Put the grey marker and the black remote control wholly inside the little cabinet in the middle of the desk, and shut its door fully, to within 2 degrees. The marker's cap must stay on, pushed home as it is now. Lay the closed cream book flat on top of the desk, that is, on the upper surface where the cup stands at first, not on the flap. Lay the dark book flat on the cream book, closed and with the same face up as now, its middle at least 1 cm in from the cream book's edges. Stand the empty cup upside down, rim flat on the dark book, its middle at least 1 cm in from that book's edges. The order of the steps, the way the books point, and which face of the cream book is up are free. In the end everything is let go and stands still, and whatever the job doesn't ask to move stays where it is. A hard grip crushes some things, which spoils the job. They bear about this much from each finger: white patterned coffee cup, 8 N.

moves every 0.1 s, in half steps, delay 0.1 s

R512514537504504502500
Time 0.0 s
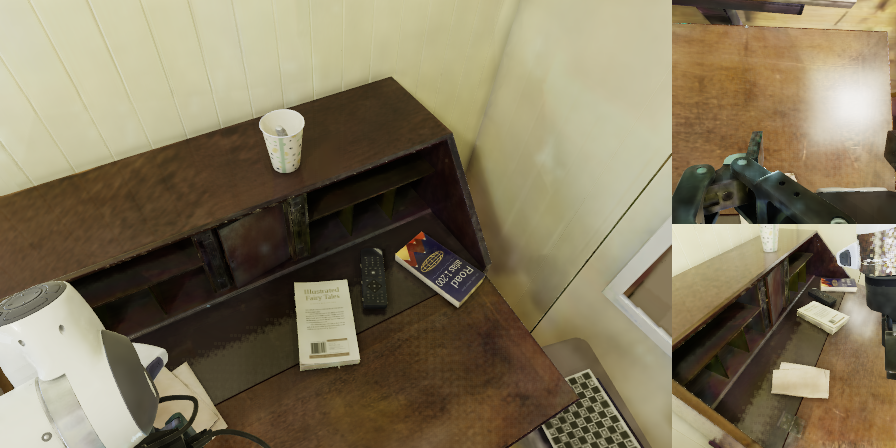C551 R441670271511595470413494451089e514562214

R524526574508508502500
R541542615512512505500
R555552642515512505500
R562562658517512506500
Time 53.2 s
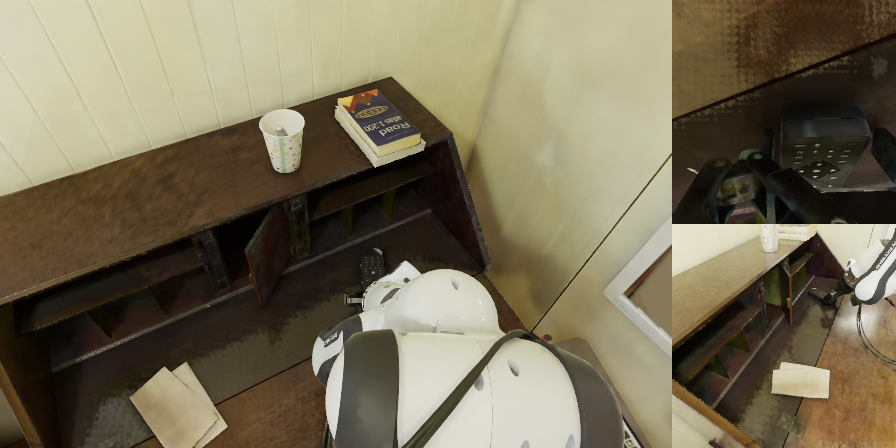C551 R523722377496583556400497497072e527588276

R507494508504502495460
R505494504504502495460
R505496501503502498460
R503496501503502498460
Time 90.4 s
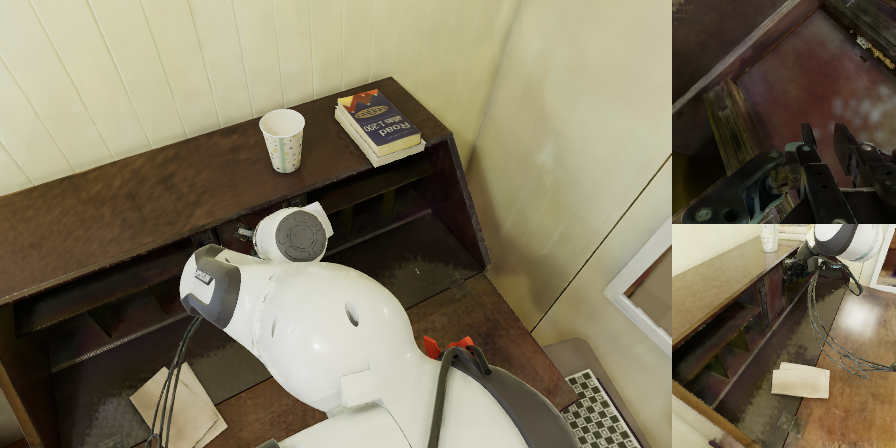C551 R467676384469578554415451521031e512573256

R563414489439588602540
R553416511443584612540
R547418528447582619539
R538426545451578623530
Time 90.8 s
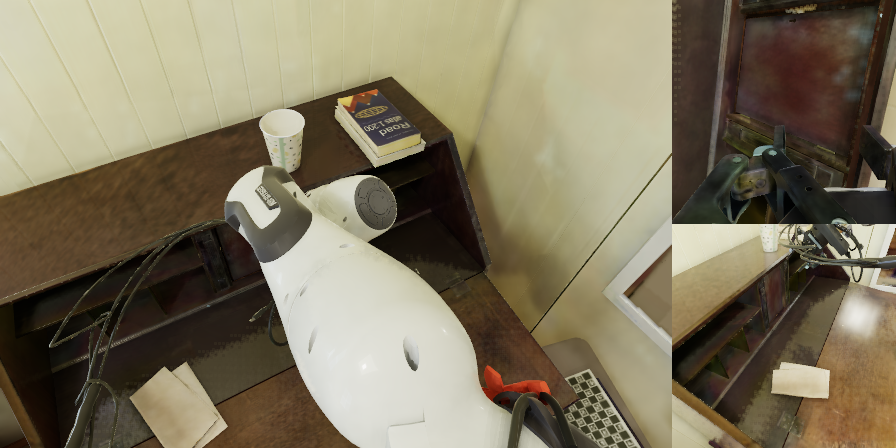C551 R476662387449569551470430564068e517570251

R533432557453574627521
R529446569456568627511
R525460578460562625500
R523476584463556619500
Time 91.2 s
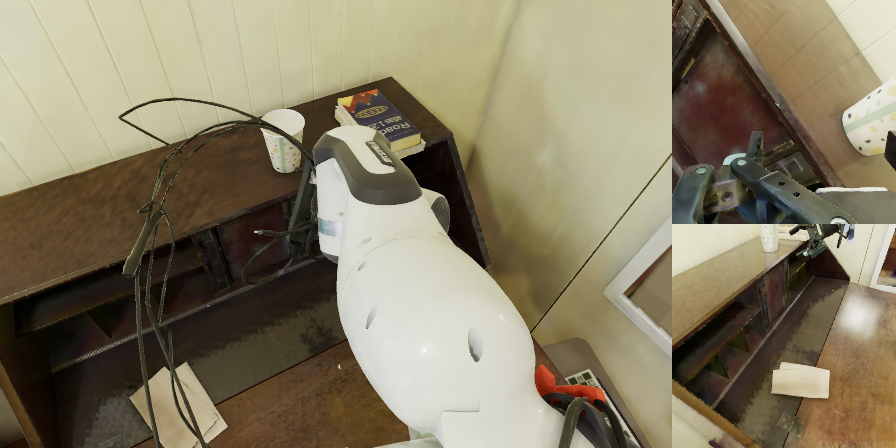C551 R480650398433539563539445574089e522572255

R518486587466550612500
R512498581471542600500
R508504574475534589500
R505508548481522559500
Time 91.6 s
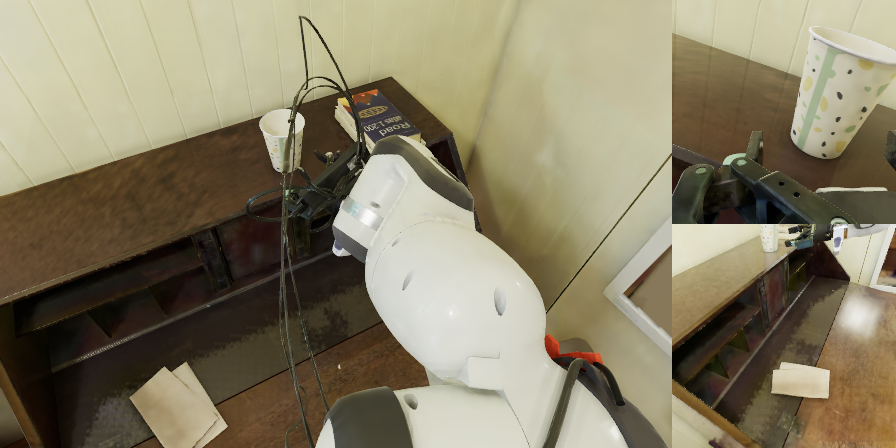C551 R481648411437513577575484564089e526577263

R504506523486510536500
R502502503489504520500
R502496492489500513500
R501498486490500510500
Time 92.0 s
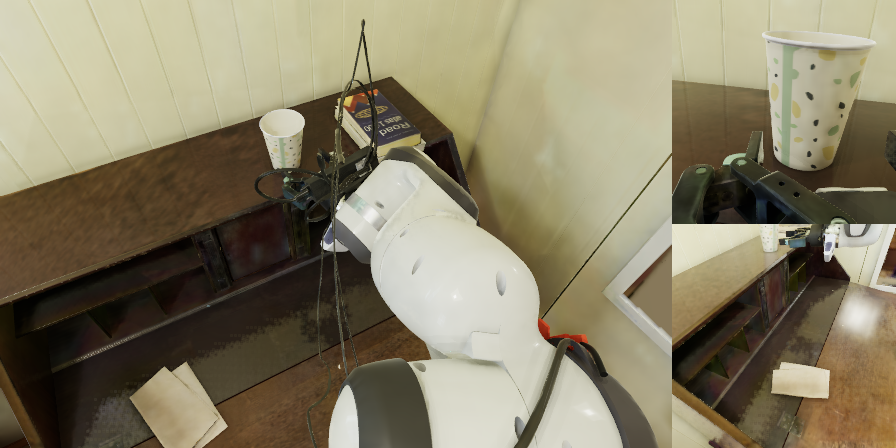C551 R482649416440507580579494561089e528581268

R500502484491498508500
R502504483492498507500
R503506485495498503500
R503508485
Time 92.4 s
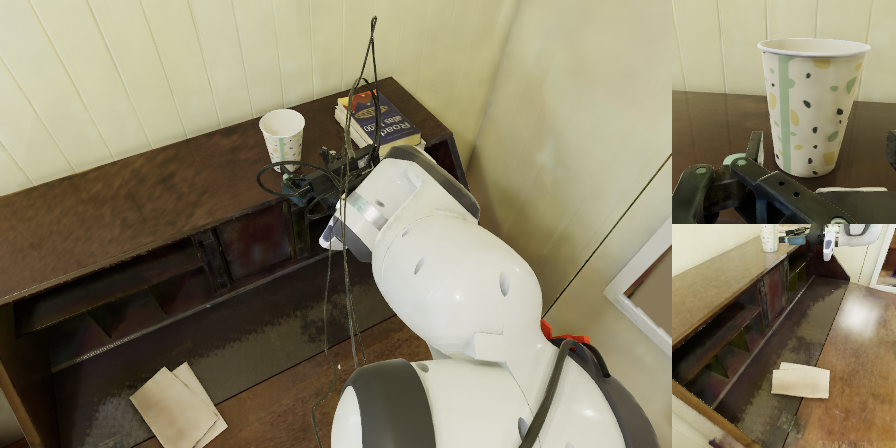C551 R482648416440506580580500560089e528581267

R501506486
R497502488
R497496490
R496494493
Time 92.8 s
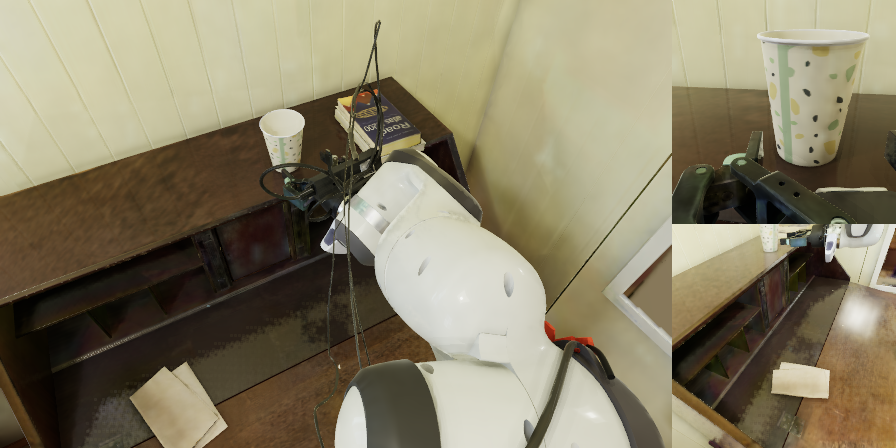C551 R482650414439508579579500561089e529580267

R498494497
hold
hold
hold
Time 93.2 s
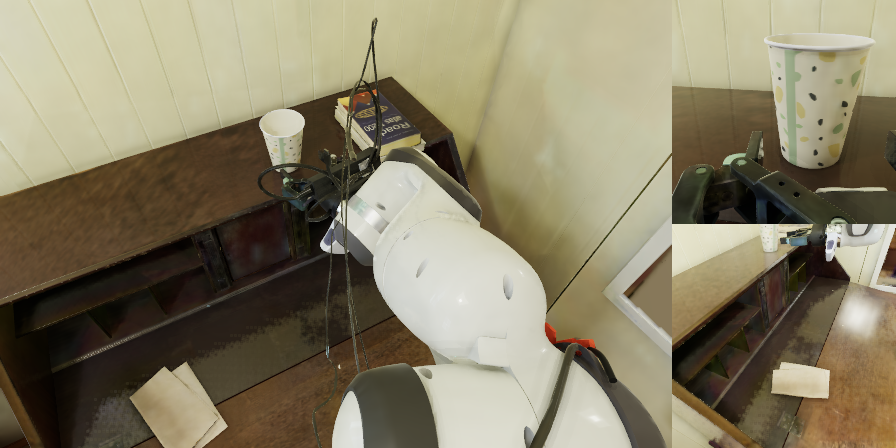C551 R482649414439508579579500561089e528580266

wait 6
R494496513
R487492521
R470492543
R454494564
R446504578
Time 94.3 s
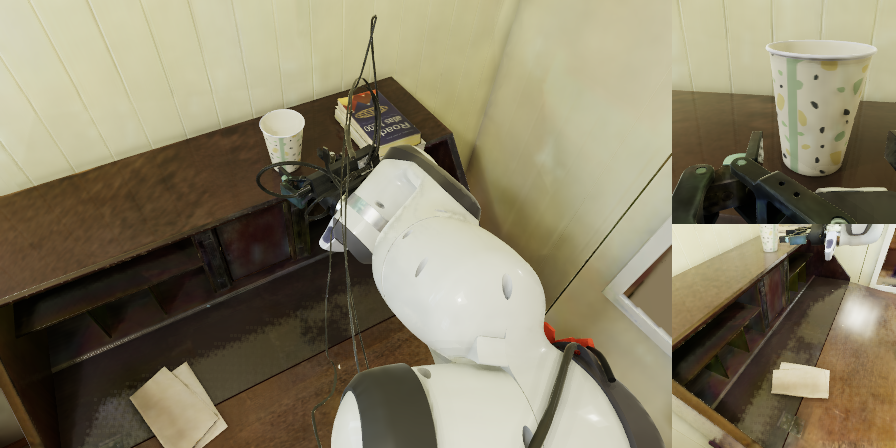C551 R479646416438506578578499562089e528581268

R447516584
R462522573
R476522562
R490520547496506498500
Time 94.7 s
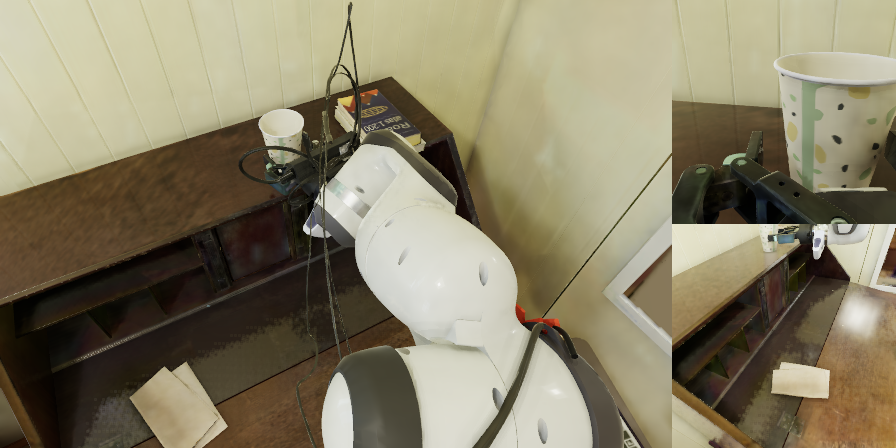C551 R472647423437506578578500563089e526585273

R498516536496506498500
R500512528496504498500
R500510523
R498512520
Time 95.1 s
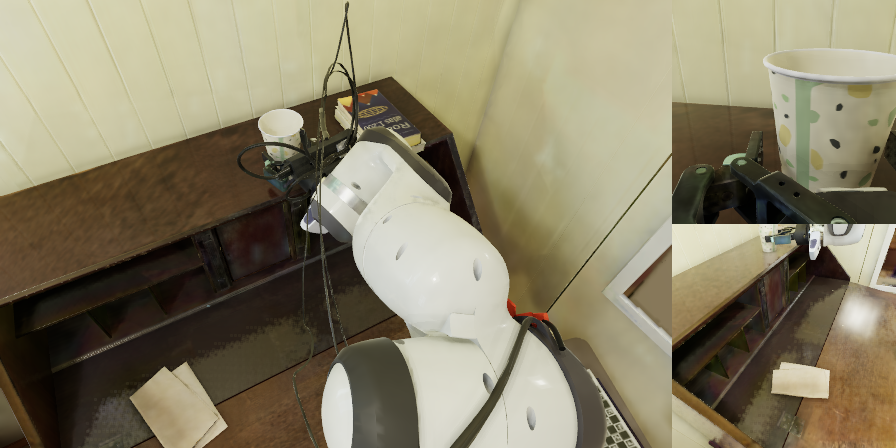C551 R472647425438506578578500563089e526588275

R499512519
R497512515
R497508511
R500504507
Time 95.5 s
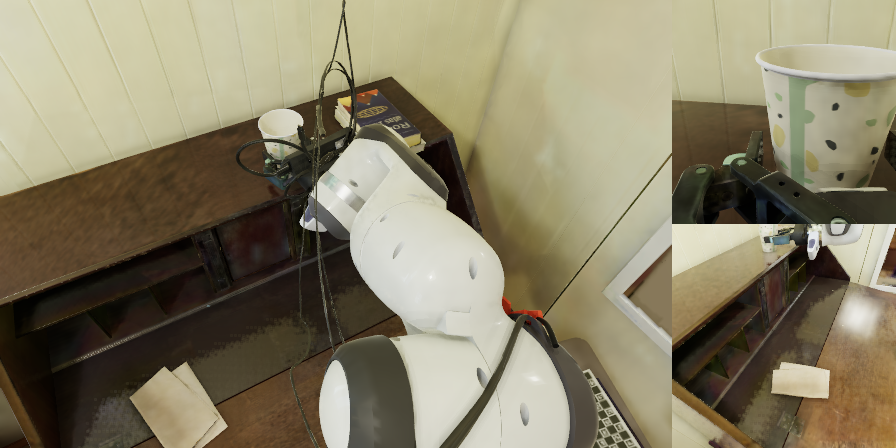C551 R471648427439508579579500562089e526589276

hold
hold
hold
hold
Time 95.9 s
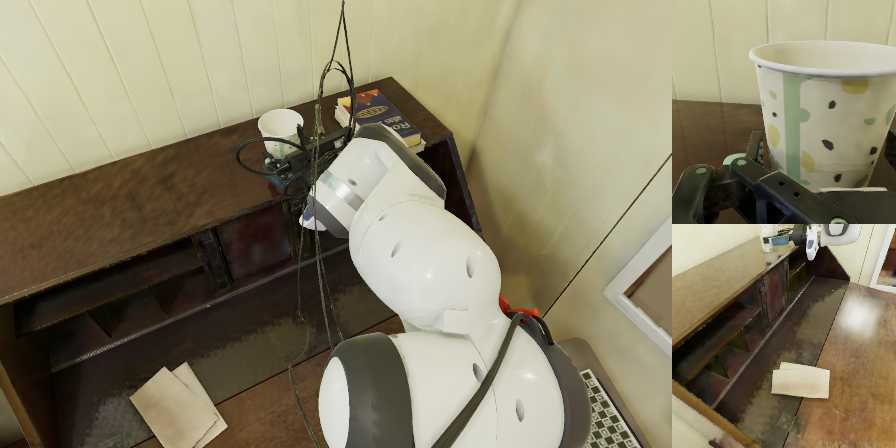C551 R472649428439508579579500561089e526590277

R500498496
R500498496
R500498496
R500498496
R500500496
R500500496
R500498496500500500489
R500498496500500500489
R500498496500500500491
